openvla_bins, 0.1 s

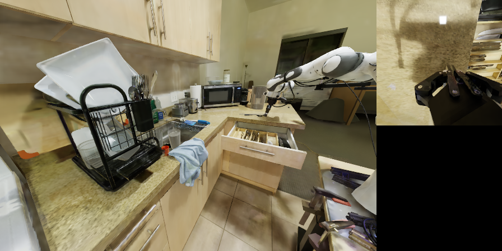R 726 -97 1100, -10 91 41, -58 29 -76, 6. Camera 382, -5 -93 -36

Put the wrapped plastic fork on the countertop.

128 130 129 128 128 128 0
